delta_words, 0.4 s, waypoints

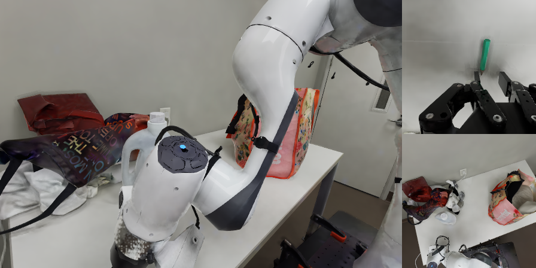R -140 422 272, -36 93 11, -31 -1 -95, 36. Camera 440, 2 32 95, 100 -7 0

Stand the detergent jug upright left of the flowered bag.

R right 4 up 2 tipaway 0 open 1
